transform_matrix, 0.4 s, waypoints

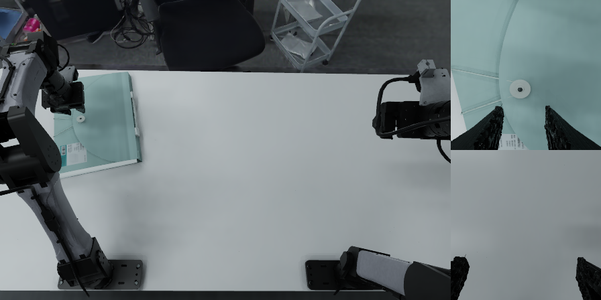R 274 -353 310, 47 0 -88, -1 -100 0, 94. L 439 438 94, 9 6 -99, 21 -98 -4, 38. Camera -33 15 809, 44 -2 -90, 0 -100 2
right matrix: 0.884 -0.009 0.467 0.274 -0.009 -1.000 -0.003 -0.353 0.467 -0.002 -0.884 0.310; gripper: 0.094
left matrix: 0.972 0.215 0.094 0.439 0.209 -0.976 0.063 0.438 0.106 -0.041 -0.994 0.094; gripper: 0.038

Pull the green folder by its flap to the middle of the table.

left matrix: 0.968 0.234 0.088 0.438 0.228 -0.971 0.072 0.444 0.102 -0.050 -0.993 0.083
